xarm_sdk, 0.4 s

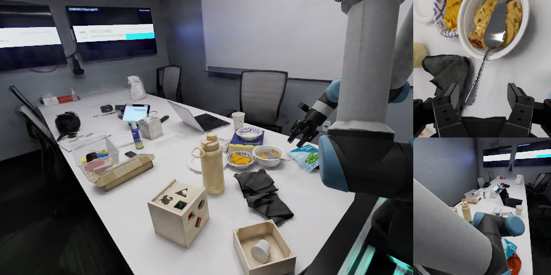R 420 -269 152, 34 48 -81, -27 -78 -57, 58. Camera 28 535 589, 71 -56 -42, -65 -76 -9
arm.set_servo_cartesian([420.2, -269.4, 151.6, -144.9, -8.0, -24.4])
arm.set_gripper_position(576)

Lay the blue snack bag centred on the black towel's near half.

arm.set_servo_cartesian([309.5, -401.2, 132.8, -136.3, -1.1, -57.2])
arm.set_gripper_position(574)
